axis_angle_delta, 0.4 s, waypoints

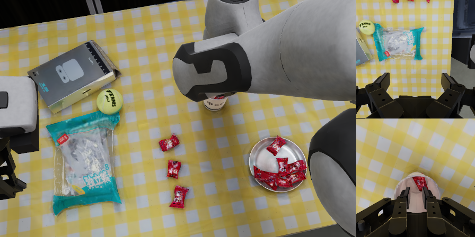R 534 -126 78, 0 0 -100, -91 -42 0, 22. L 332 252 321, 1 -2 -100, -100 -1 -1, 85. Camera 114 35 880, 40 -6 -91, -16 -99 0

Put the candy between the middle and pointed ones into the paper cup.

right position: -0.3 -0.2 3.3; rotation: 0.94 -0.33 0.07 0.1; gripper: 2.2
